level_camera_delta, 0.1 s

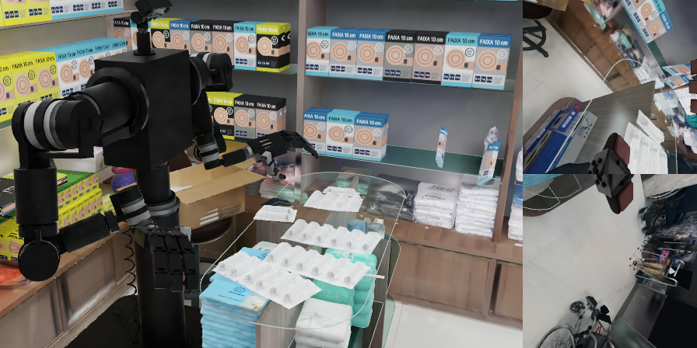R -212 765 1271, 87 35 -35, -36 -3 -93, 117, tips -37 84 167, 68 210 227, 66 238 202, 64 257 170. L 103 771 2150, 79 43 -43, -48 2 -87, 117, tips -34 -91 164, 55 -219 212, 49 -245 186, 47 -262 153. Camera 873, 0 34 94, 100 0 0

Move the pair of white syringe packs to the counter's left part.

Ri500500500m499500500r499500500 L475503447504524510499t500500500r500500500
